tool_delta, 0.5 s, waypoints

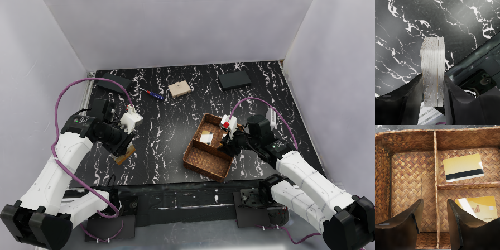R 129 742 354, -76 54 36, 44 2 90, 33. L -251 699 317, 24 93 27, 76 0 -65, 26. Camera 868, -1 86 52, 100 1 0

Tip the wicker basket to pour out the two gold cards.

R508497500502504498499 L466465485507500482493
